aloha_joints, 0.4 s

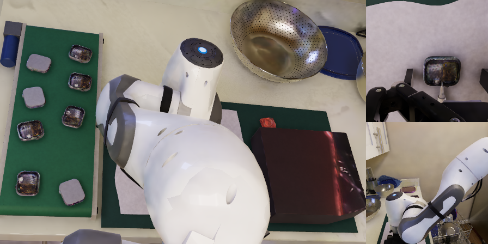R joints 57 23 11 -113 -7 136 77, 567 -241 12, 0 1 -100, 100 -8 0, 87. Camera 145 -9 859, 49 -30 -82, -16 -96 25
[0.987, 0.402, 0.189, -1.966, -0.127, 2.376, 1.351, 0.99]

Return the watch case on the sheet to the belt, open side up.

[0.982, 0.369, 0.193, -1.998, -0.122, 2.377, 1.348, 1.00]
